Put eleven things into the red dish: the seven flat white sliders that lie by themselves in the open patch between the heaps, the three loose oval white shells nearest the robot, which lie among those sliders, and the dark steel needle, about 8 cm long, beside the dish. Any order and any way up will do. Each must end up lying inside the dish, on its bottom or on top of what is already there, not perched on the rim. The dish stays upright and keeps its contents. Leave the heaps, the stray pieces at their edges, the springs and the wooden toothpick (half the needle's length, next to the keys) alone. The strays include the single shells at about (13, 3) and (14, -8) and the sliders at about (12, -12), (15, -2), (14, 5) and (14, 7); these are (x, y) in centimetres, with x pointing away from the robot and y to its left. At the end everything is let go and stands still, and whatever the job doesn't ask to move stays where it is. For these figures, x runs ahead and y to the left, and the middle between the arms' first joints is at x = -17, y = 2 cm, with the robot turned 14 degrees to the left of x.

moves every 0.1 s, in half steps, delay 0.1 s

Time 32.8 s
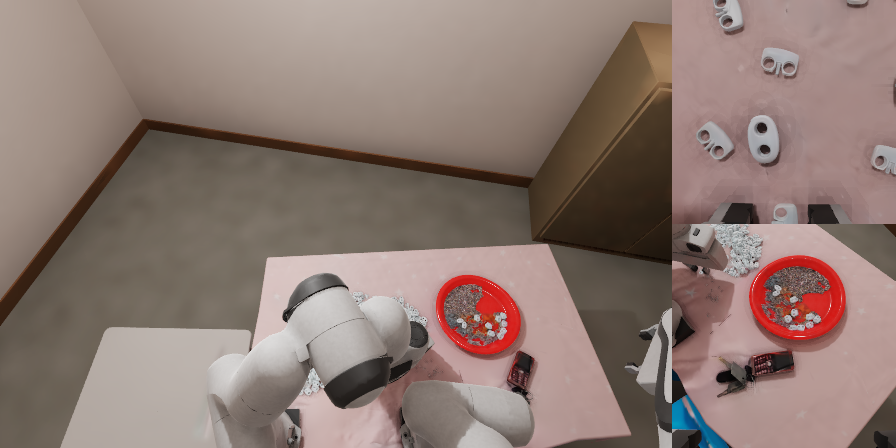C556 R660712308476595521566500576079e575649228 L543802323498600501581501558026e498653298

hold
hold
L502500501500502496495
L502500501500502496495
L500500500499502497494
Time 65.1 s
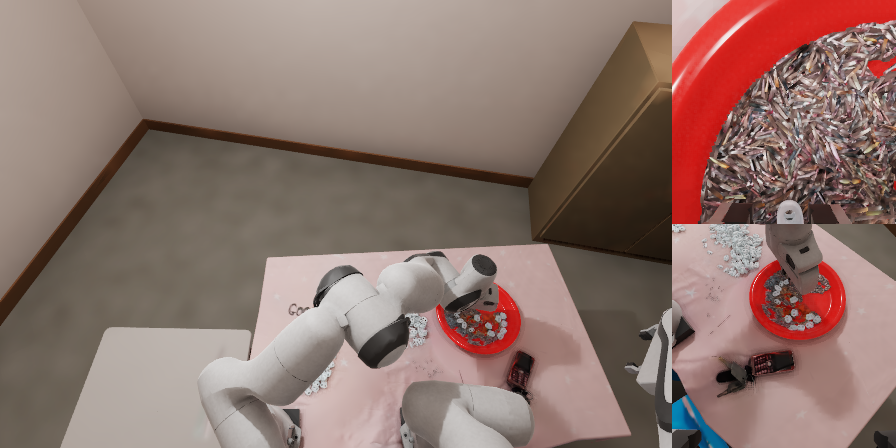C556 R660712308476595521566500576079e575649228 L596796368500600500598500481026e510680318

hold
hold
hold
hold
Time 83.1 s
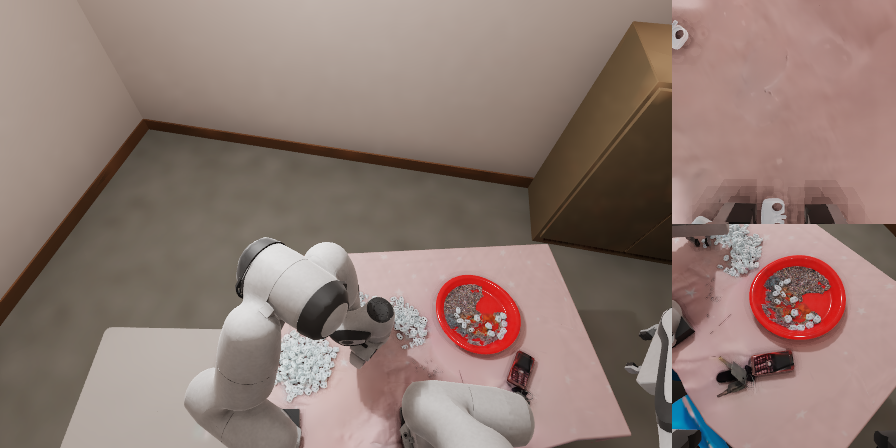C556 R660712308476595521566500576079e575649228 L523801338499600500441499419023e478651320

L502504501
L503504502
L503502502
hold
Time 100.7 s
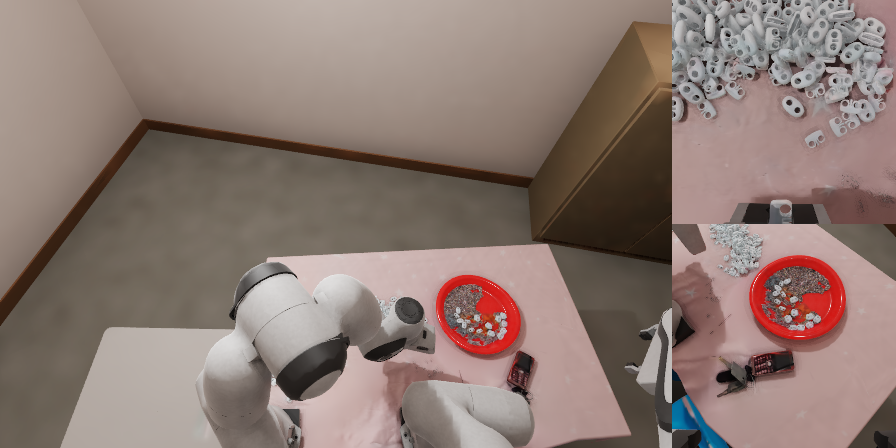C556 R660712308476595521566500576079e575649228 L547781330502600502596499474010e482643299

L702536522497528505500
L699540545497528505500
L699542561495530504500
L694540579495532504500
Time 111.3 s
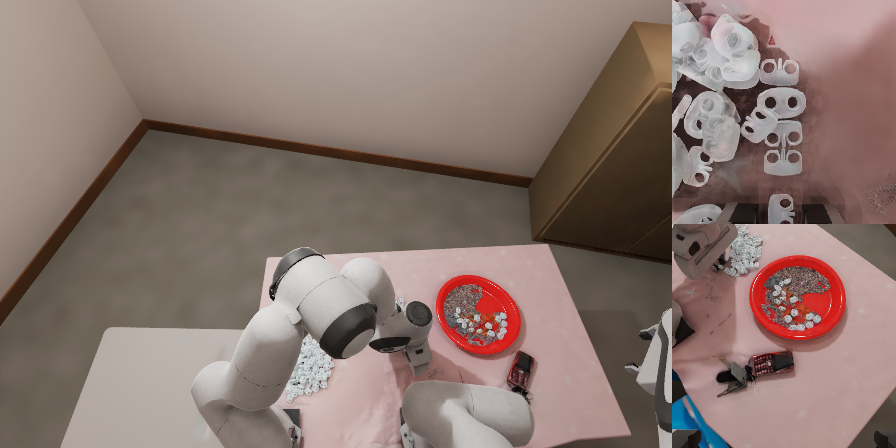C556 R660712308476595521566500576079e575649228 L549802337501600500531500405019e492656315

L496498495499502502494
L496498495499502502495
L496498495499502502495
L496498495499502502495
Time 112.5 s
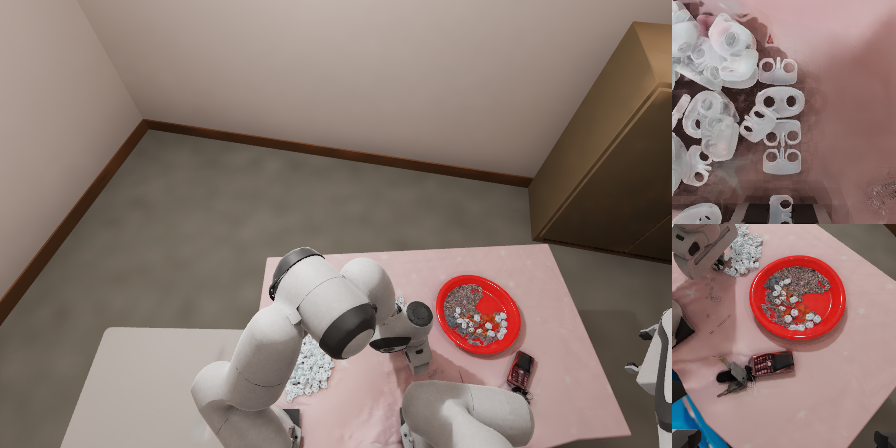C556 R660712308476595521566500576079e575649228 L549802336500600500530500405010e492656315

hold
L498488499
L498476499500494500500
L506444499501484498500
L513414499501472498500
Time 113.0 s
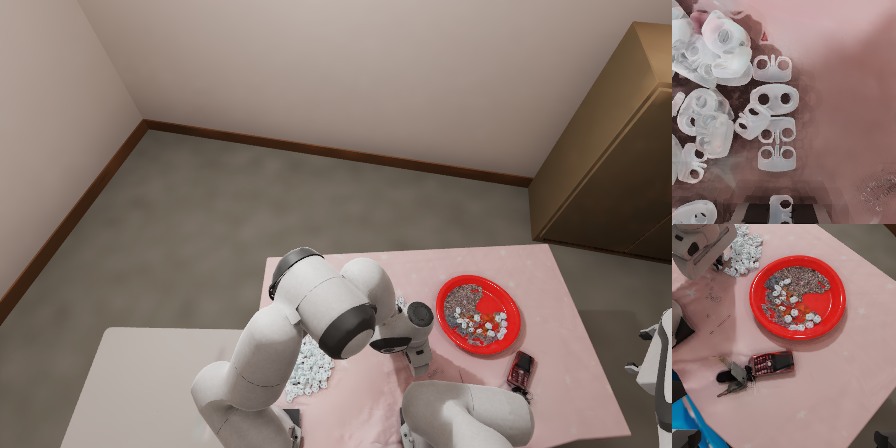C556 R660712308476595521566500576079e575649228 L549799335499600500532500405010e490654313

L558402492501458498500
L599400483501450498500
L642430489501444498500
L672462499499442497500
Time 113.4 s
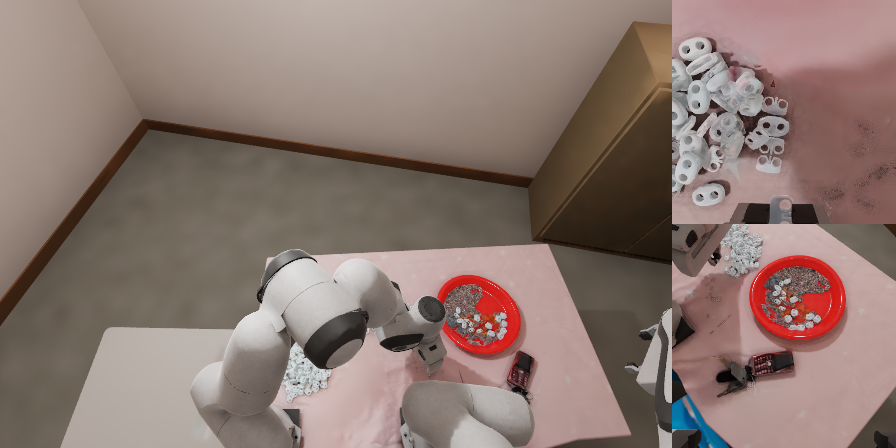C556 R660712308476595521566500576079e575649228 L561785334499600501553501415010e490651309

L685490531499442497500
L685514559497442498500
L669530603497440498500
L655538633497440498500
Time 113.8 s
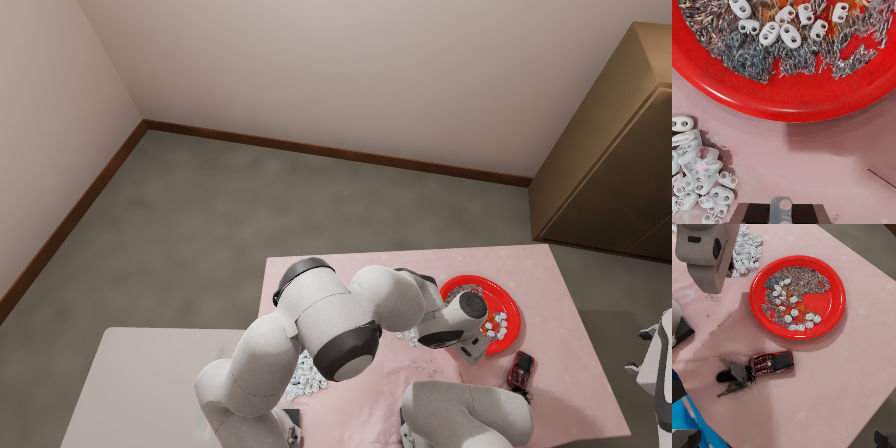C556 R660712308476595521566500576079e575649228 L582781338499600501571501430010e496656309

L629548644497444498500
L610554644498446499500
L582564605499458497500
L563572569499468497500
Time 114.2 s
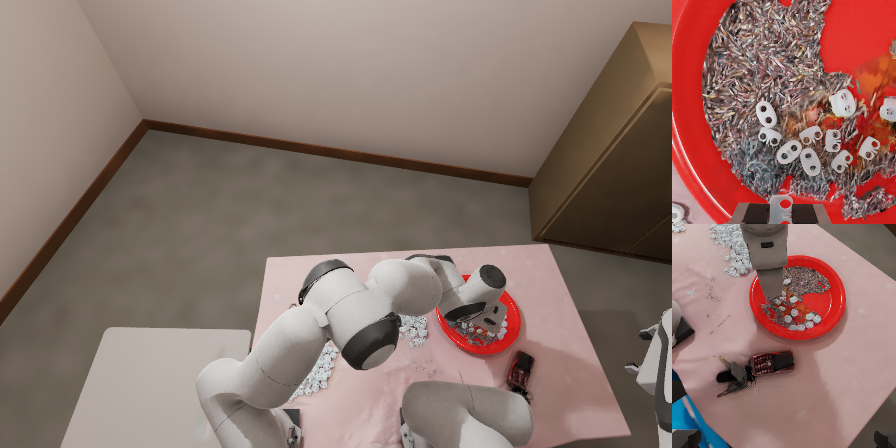C556 R660712308476595521566500576079e575649228 L596787360499600501588501452010e505671316

L546566532499480497500
L533554512499486497500
L528536504499492497500
L524522503501494498500
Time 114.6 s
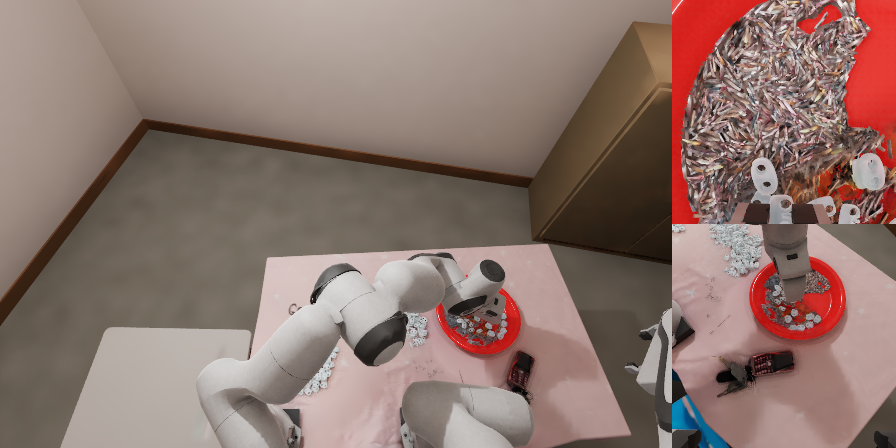C556 R660712308476595521566500576079e575649228 L598794361499600500590501456010e508678318

L522512507502494497500
L521510509502494497500
L519508507502494497514
L517510506501494498511
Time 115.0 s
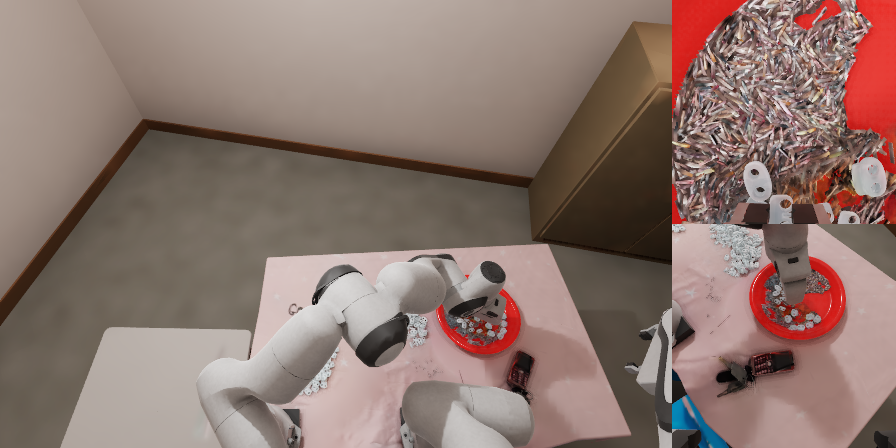C556 R660712308476595521566500576079e575649228 L598795362499600500590501456019e509680318

L518510505501494498506
L518510505
L517510504
L513508501
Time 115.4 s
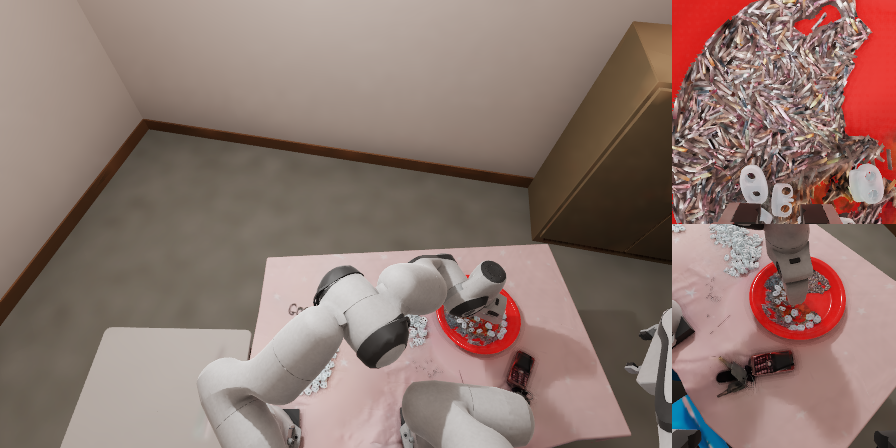C556 R660712308476595521566500576079e575649228 L600795362499600500591501458019e510681317

L508506503
hold
L498498503
L496496502
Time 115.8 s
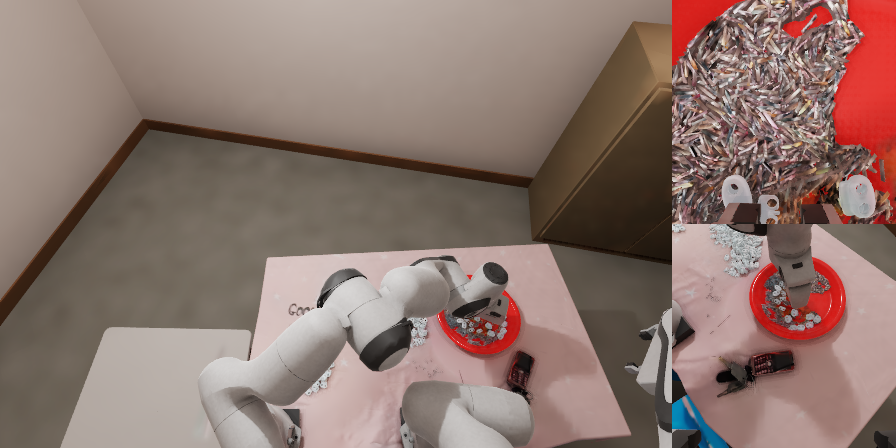C556 R660712308476595521566500576079e575649228 L601796362500600501591501459019e511682317

L496496500
L497496498
L497496498
L497496498
L497496498
L497496498
L497496498
L497496498
L497496498
L497496498
L497498498
L495480497498498499500
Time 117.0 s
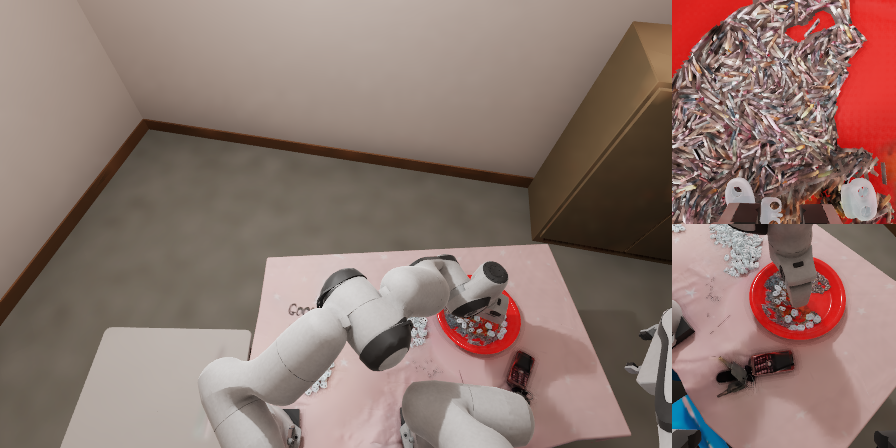C556 R660712308476595521566500576079e575649228 L601796363499600501591501459019e511682317

L495462497
L459444486498486499500
L424434478500476500500
L373448464500462500500
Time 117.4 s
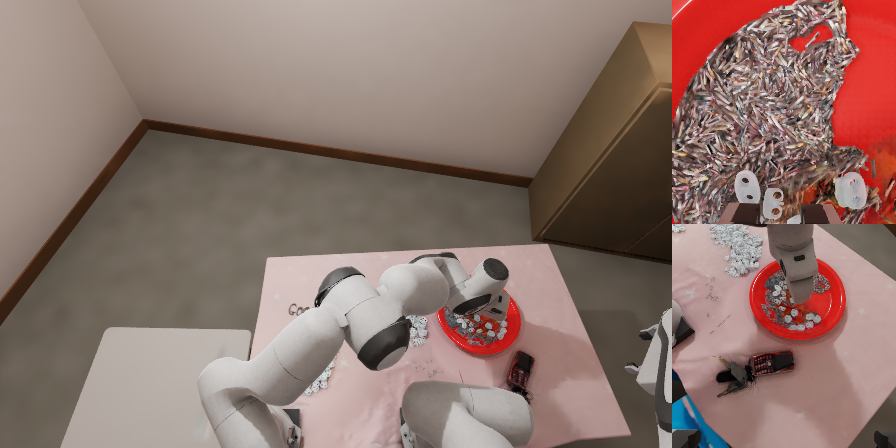C556 R660712308476595521566500576079e575649228 L597789362499600500594500465019e507674316

L337466455501454498500
L309482449503448499500
L297492446503446499500
L298494444503446499500
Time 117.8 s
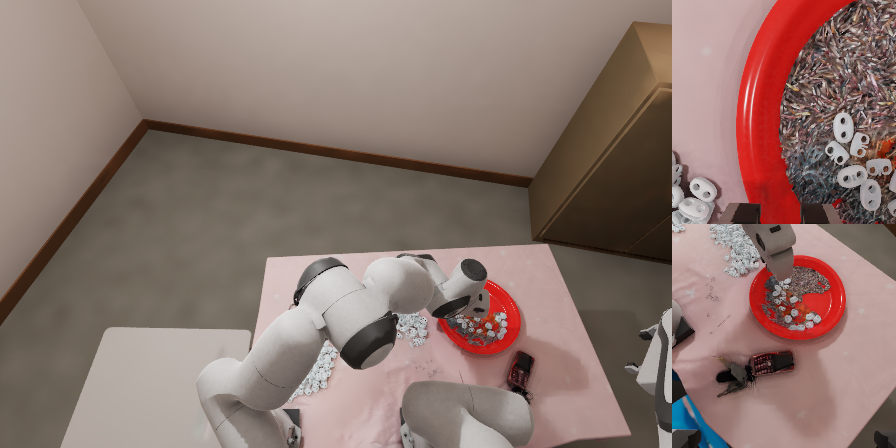C556 R660712308476595521566500576079e575649228 L573787356499600499599501490019e497660312

L303490445504444498500
L309488446504444498500
L313486447505444496500
L333496453505448496500
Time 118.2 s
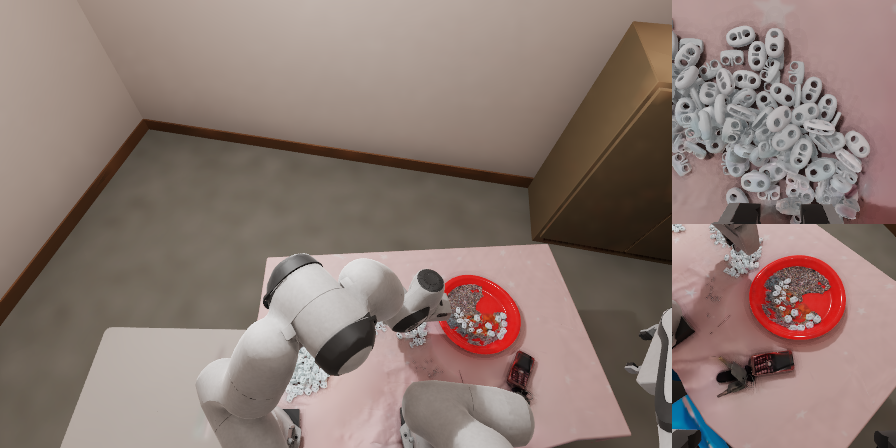C556 R660712308476595521566500576079e575649228 L544788348498600498598502518019e487649307

L351506459505452496500
L399522473505462496500
L440534486505472496500
L479526496505482496500
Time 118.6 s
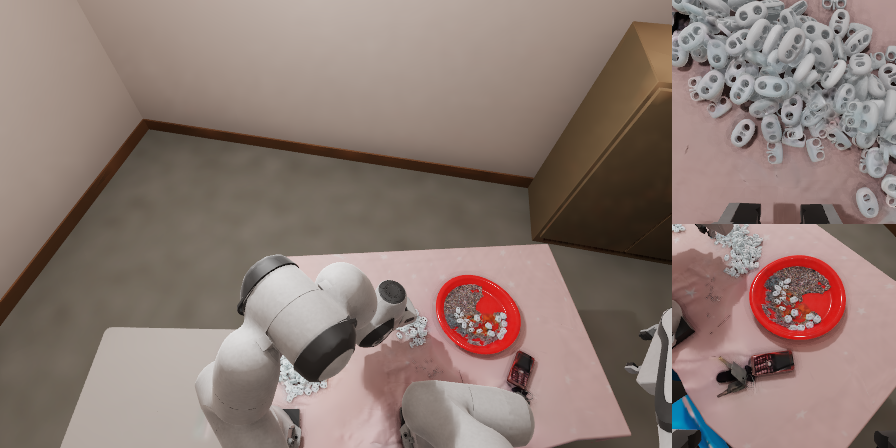C556 R660712308476595521566500576079e575649228 L527790343498600498593502536019e482644304

L502518504505490496500
L511512509504496498500
L512512510
L512512510
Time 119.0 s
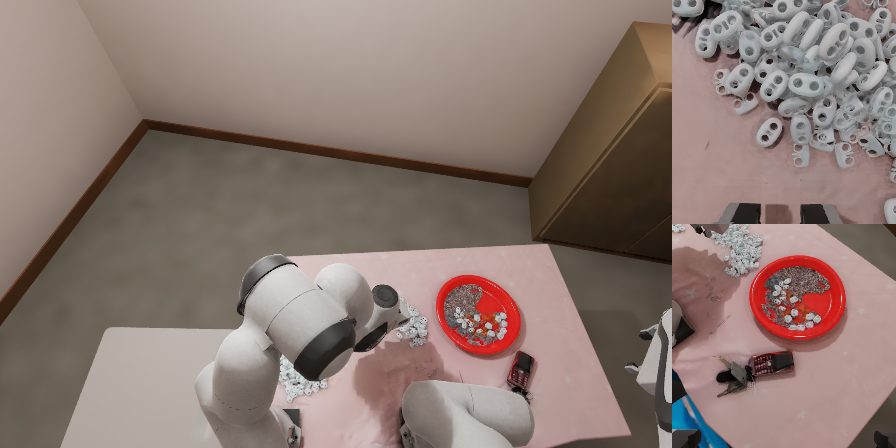C556 R660712308476595521566500576079e575649228 L526791343499600499592502538019e482644304

L512512510
L512512510
L511510509
L510508506
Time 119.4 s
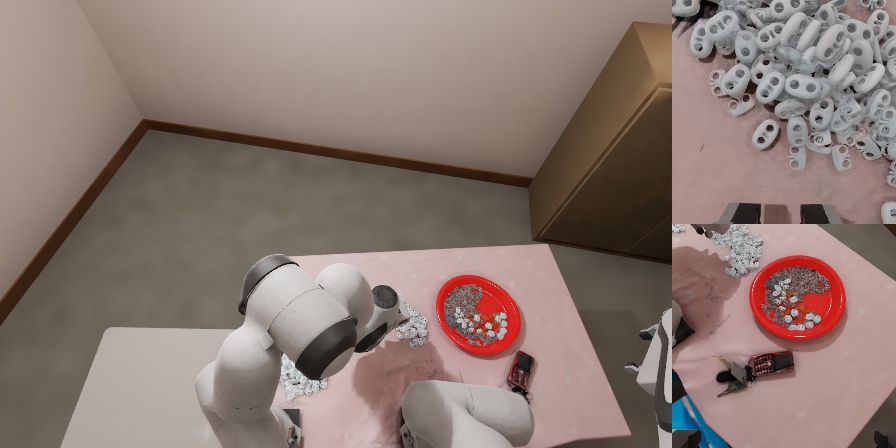C556 R660712308476595521566500576079e575649228 L527792343500600500592500539019e483645305

L507504504
L503500502
hold
L498496499
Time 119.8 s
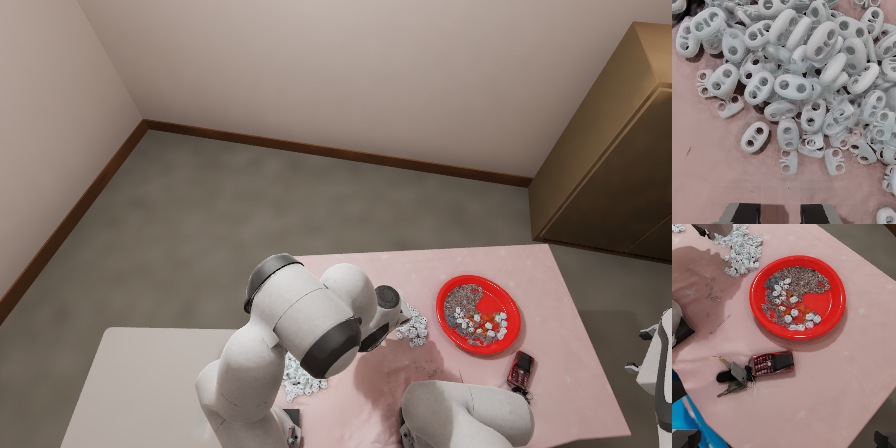C556 R660712308476595521566500576079e575649228 L528793344499600500592500539019e485646306

L498496499
L498496499
L498496499
L498496499
L498496499
L498496499
L498496499
L500510504500504500500
L500522507500508500500
L501532510500512500500
L501538513500514500500
L500538514500514500500
L501538513500510500500
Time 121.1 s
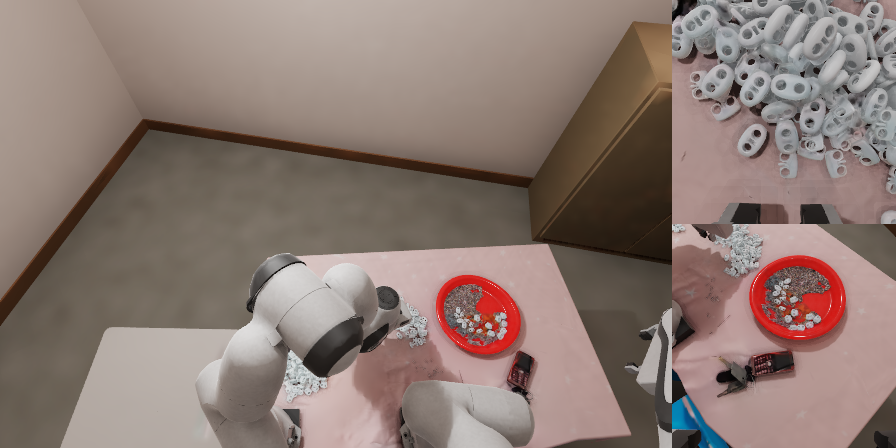C556 R660712308476595521566500576079e575649228 L528795344499600500593500536019e486648307

L501536513500508500500
L502532511500506500500
L501530510500506500500
L499526509500506500500
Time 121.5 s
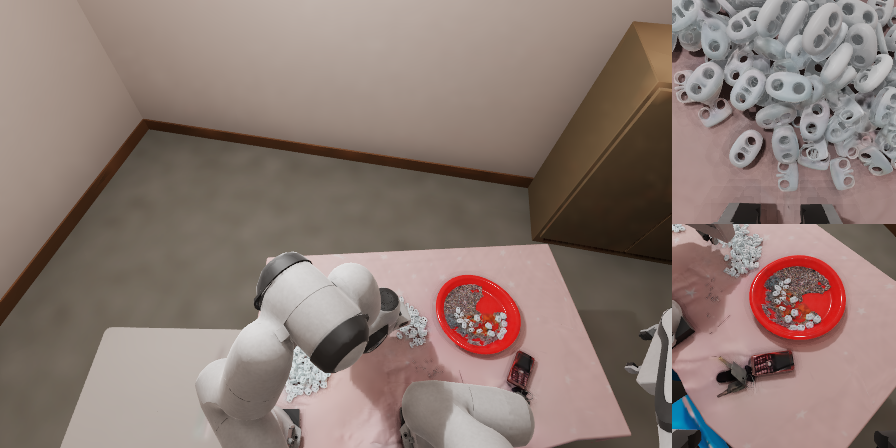C556 R660712308476595521566500576079e575649228 L528798345499600501594501535019e488650308

L499524509498506499500
L497522508498506499500
L499520509499506497500
L501516506499506497500
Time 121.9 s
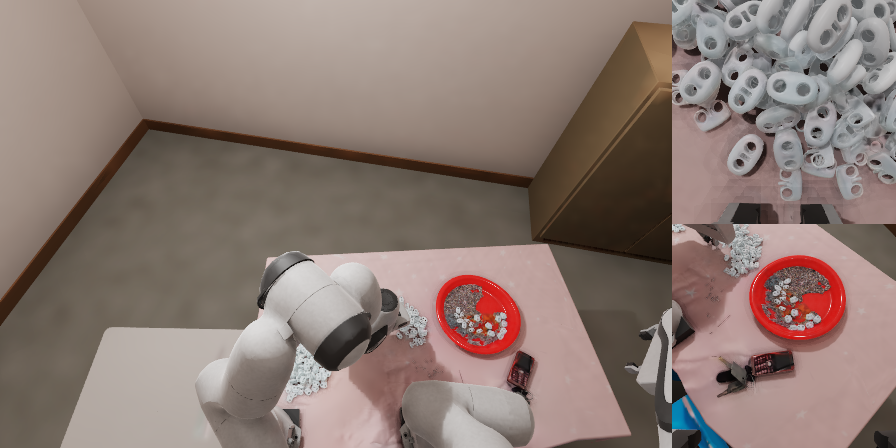C556 R660712308476595521566500576079e575649228 L527800345499600501594501535019e489651309

L504514505499506497500
L503514502498506499500
L503512502498506499500
L503512502498506499500
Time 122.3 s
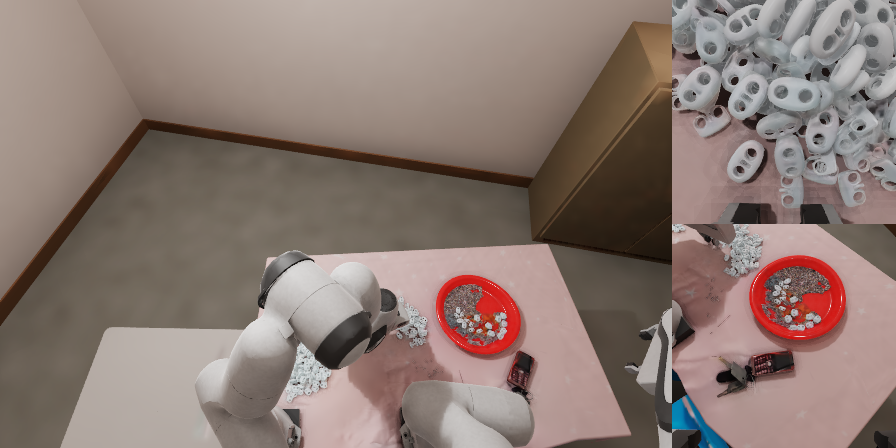C556 R660712308476595521566500576079e575649228 L527800345499600501594500535019e489651310

L503512502
L502510504
L502506504
hold
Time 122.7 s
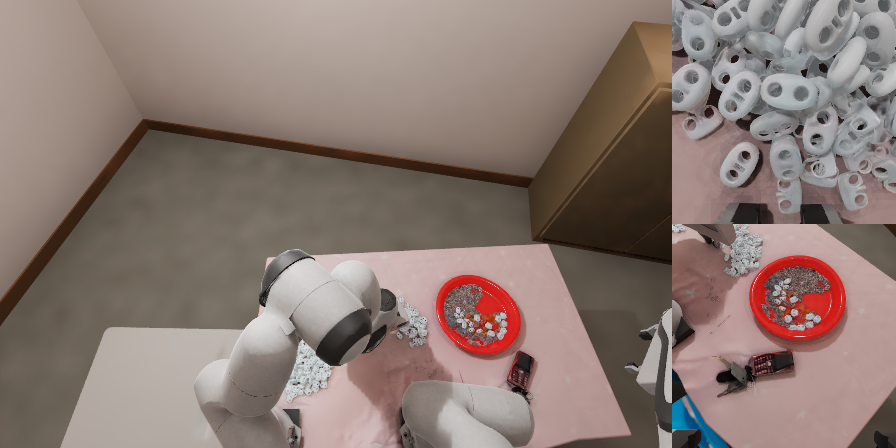C556 R660712308476595521566500576079e575649228 L527802346500600500594500533019e489652312

hold
hold
hold
hold
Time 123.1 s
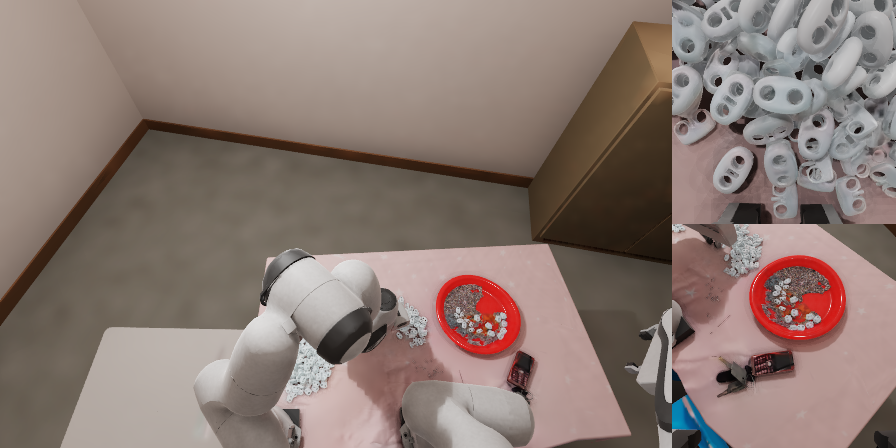C556 R660712308476595521566500576079e575649228 L527802346500600500595500532019e489653312

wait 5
L498498499500500500495
L498498499500500500495
L498498499500500500494
L498498499500500500495
L498498499500500500495
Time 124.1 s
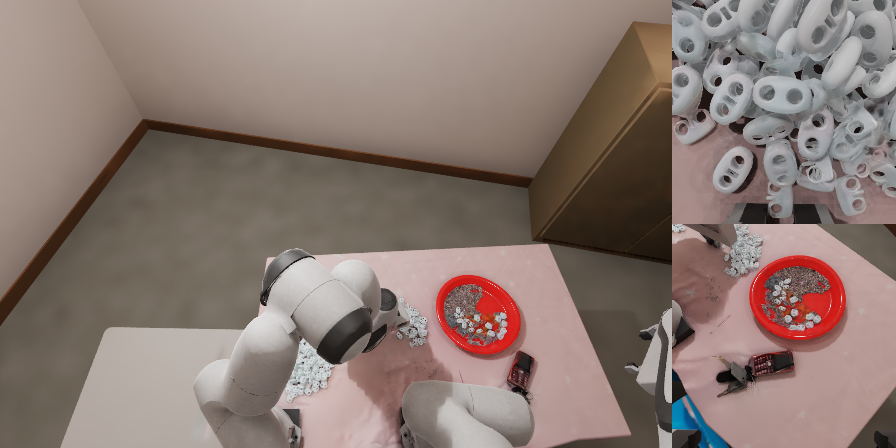C556 R660712308476595521566500576079e575649228 L527802346500600500595500532010e489653312

L498498499500500500495
L498498499500500500495
L498498499500500500495
L498498499500500500507
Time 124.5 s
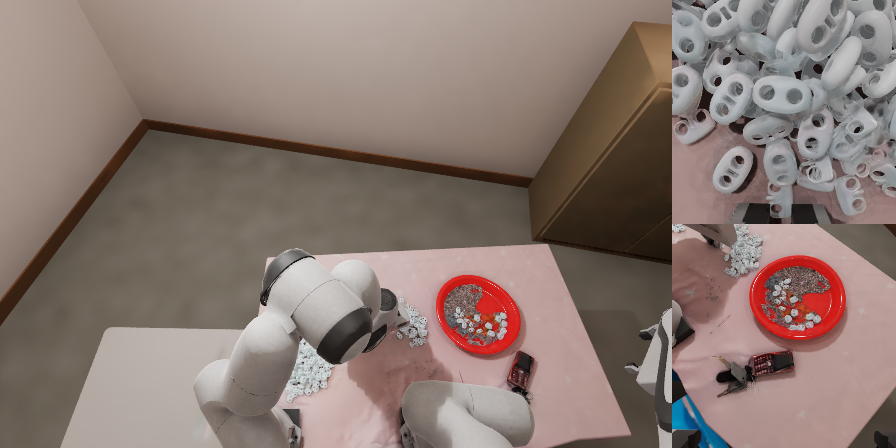C556 R660712308476595521566500576079e575649228 L527802346500600500595500532010e489653312

hold
hold
hold
hold
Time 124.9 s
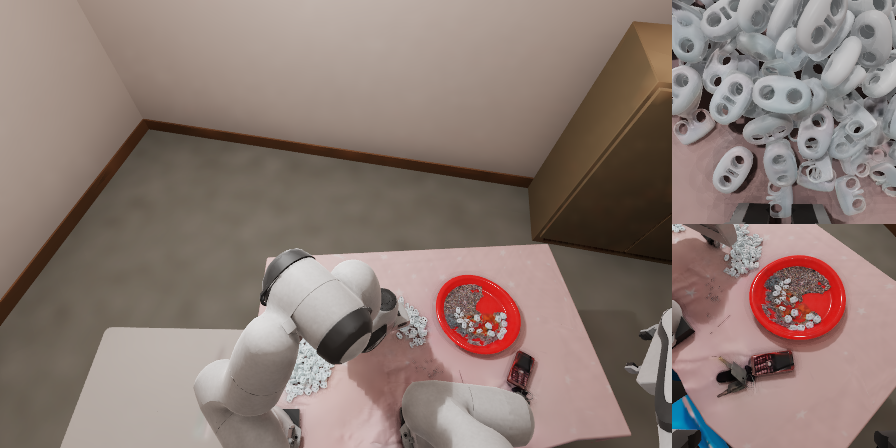C556 R660712308476595521566500576079e575649228 L527802346500600500595500532010e489652312

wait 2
L498496496
L500496493
L500494488
L504494483
L506492480
L509488479
L509478482
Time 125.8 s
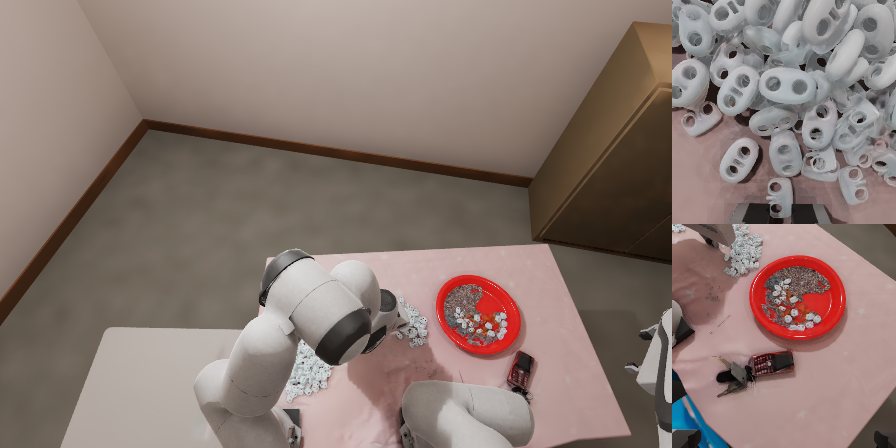C556 R660712308476595521566500576079e575649228 L527801344500600500595500532010e488651311

L506466487
L515440484
L523416479
L565416458
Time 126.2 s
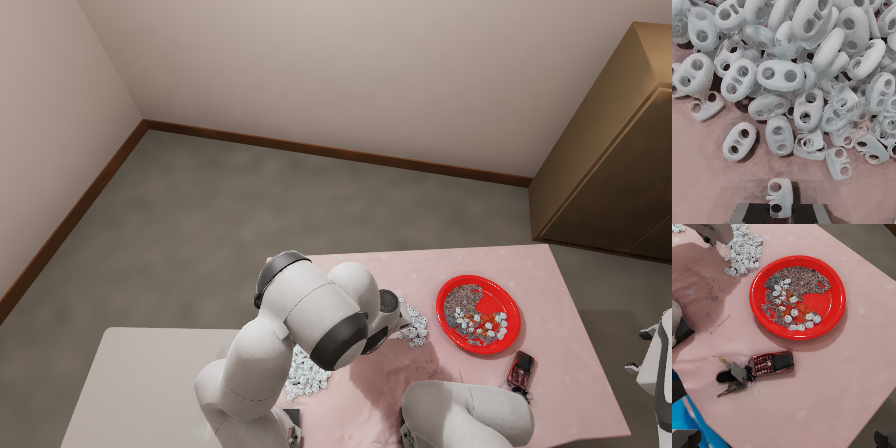C556 R660712308476595521566500576079e575649228 L530794343501600500595499532010e486647305

L601422439
L635450430
L658478435
L675500460
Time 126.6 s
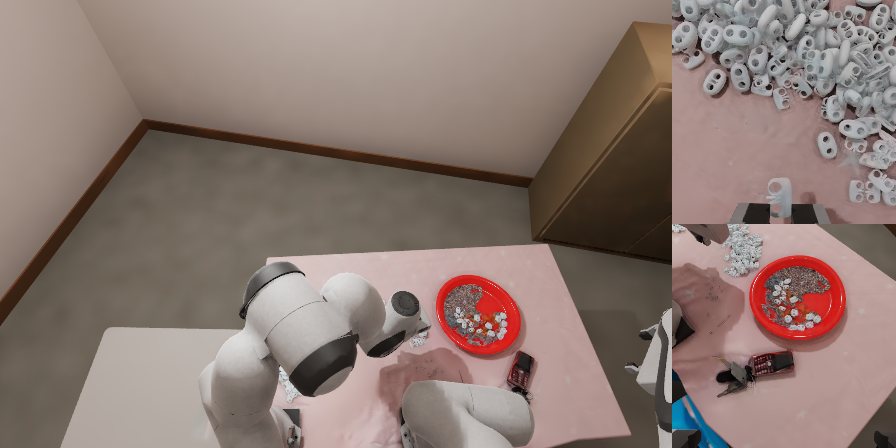C556 R660712308476595521566500576079e575649228 L545784334501600501595498532010e485644299

L681516485
L683528522
L683536548
L675540579
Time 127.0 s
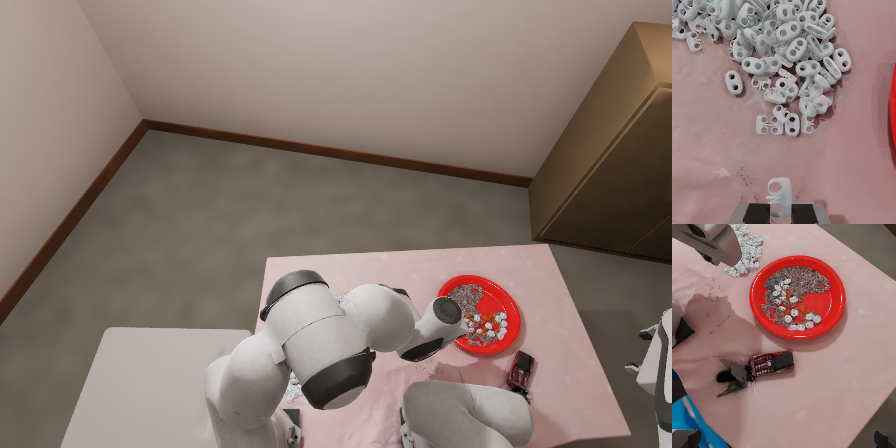C556 R660712308476595521566500576079e575649228 L568781332502600501595498532010e493649298

L667540600
L651538620
L636536637
L615544640
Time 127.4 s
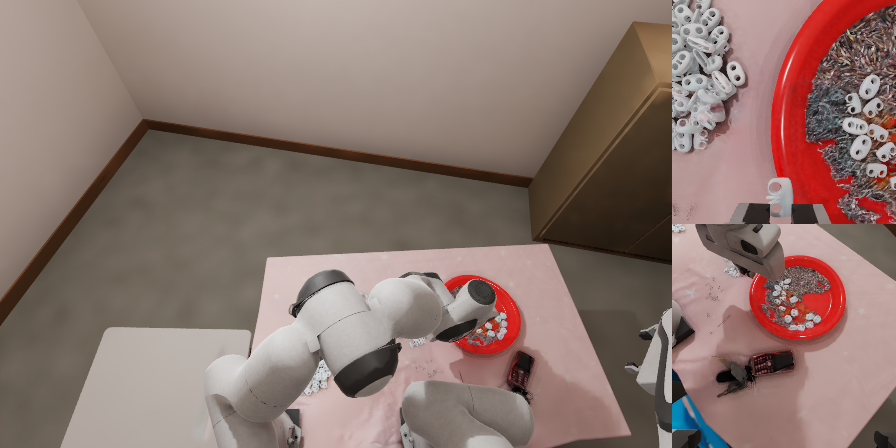C556 R660712308476595521566500576079e575649228 L590782350501600501594499534010e504663306

L601554636
L577570599
L558582561
L541578524
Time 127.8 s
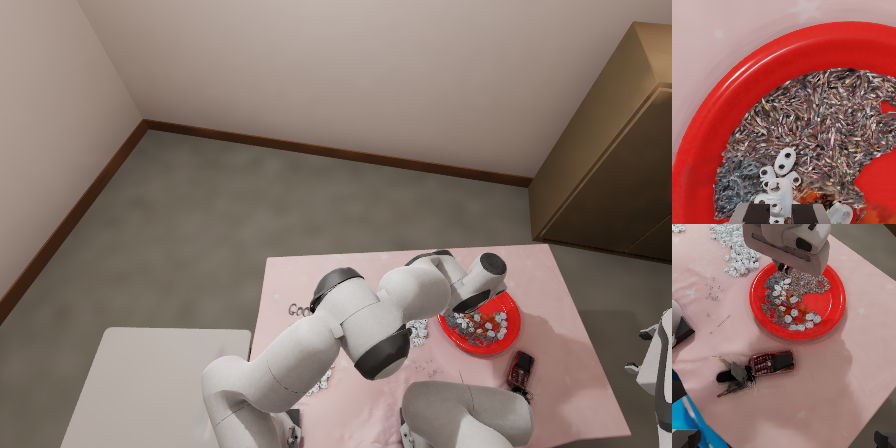C556 R660712308476595521566500576079e575649228 L598788366501600501594499535010e510675312

L531566503499506502500
L525546495499506502500
L523534493499506502500
L522524492500506500500
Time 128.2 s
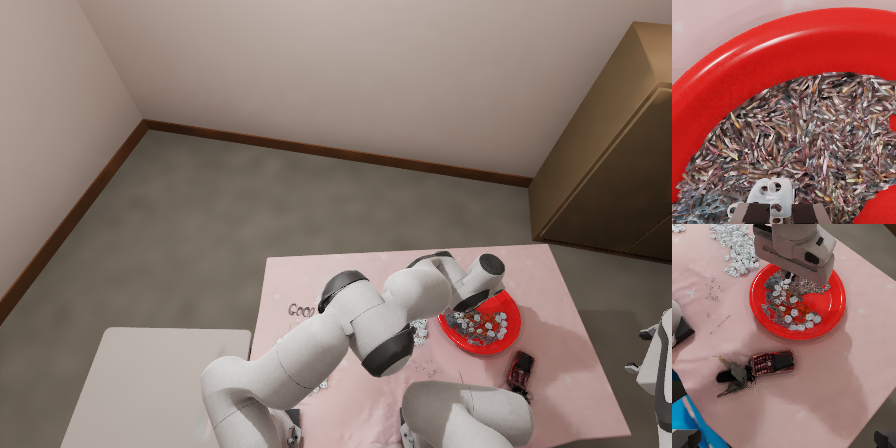C556 R660712308476595521566500576079e575649228 L600793367500600501594500535010e512681314

L520520491500506500500
L518520490499506502514
L518520490499506502509
L518520490499506502505
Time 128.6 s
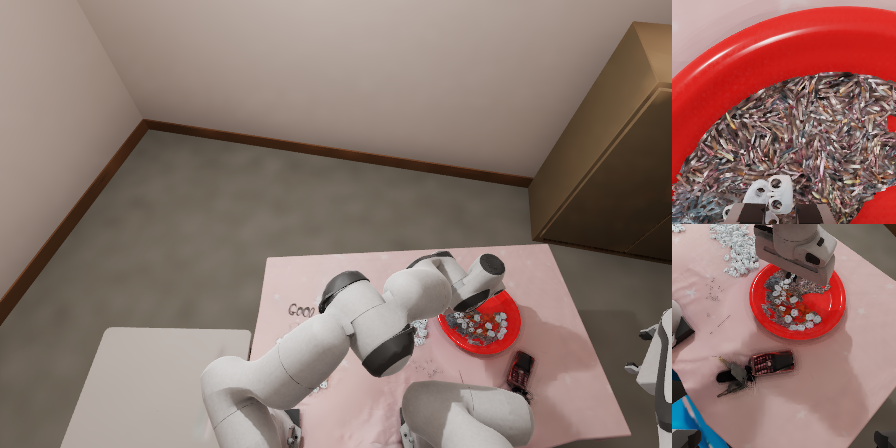C556 R660712308476595521566500576079e575649228 L600793367500600501594500535023e512681314

L518520490499506502500
L515520491
L510516495
L506508499
